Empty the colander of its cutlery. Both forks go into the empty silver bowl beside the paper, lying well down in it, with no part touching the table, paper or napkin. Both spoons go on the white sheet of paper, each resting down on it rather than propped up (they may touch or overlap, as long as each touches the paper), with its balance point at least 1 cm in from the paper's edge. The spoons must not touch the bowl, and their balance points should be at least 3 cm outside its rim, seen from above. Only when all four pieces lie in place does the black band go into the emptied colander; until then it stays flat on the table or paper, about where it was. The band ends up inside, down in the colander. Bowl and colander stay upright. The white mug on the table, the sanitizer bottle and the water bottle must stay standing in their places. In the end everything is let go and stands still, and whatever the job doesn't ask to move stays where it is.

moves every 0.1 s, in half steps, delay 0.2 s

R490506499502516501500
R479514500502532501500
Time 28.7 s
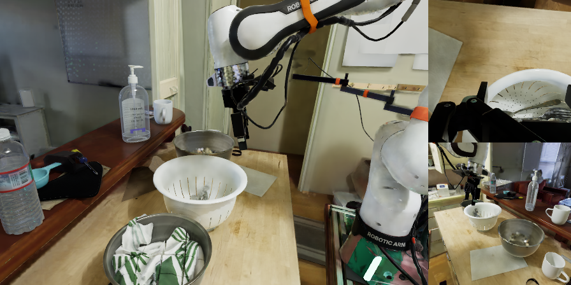C522 R527566408525596491481496402089e618468374

R469520499502548501500
R462526498502556504500
R457528500502558504500
R456526499502560504500
R457526497502560504500
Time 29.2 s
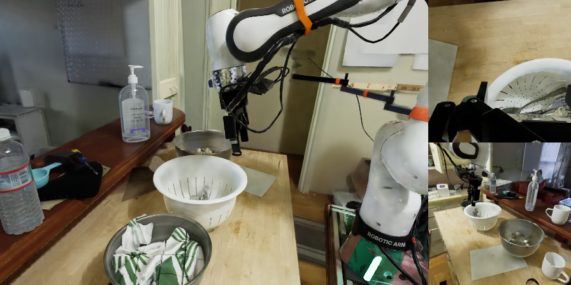C522 R524568408522597488461498408089e616468374

R456524496502560504500
R457524497503560503500
R457524497502560501500
R459526496502560501500
R459526496502560501500
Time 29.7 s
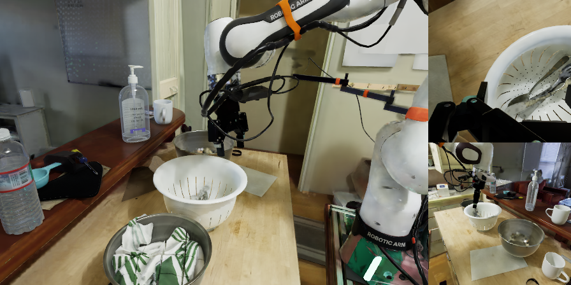C522 R517573408515597483431498428089e612468376

R459526496503560503500
R459526496503560503500
R460526497503560503500
R463528497502560501500
R466530497503560500500
